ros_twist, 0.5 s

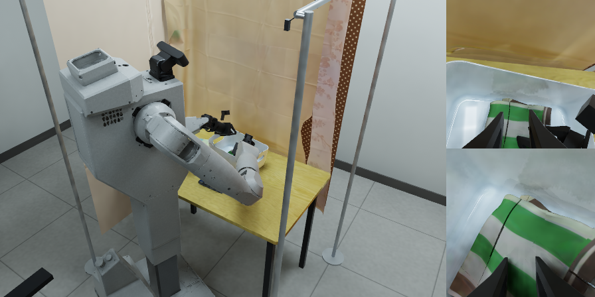R 602 149 43, 29 64 -71, 63 -69 -37, 26. L 604 213 152, 81 -6 -58, 20 -90 38, 25. Camera -523 -1246 1307, 48 67 -56, 81 -59 0

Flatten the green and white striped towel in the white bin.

right_twist: {linear: {x: 0.005, y: -0.042, z: 0.119}, angular: {x: -0.22, y: -0.17, z: -0.34}}
right_gripper: {position: 0.027}
left_twist: {linear: {x: 0.000, y: 0.000, z: 0.000}, angular: {x: 0.00, y: 0.00, z: 0.00}}
left_gripper: {position: 0.027}
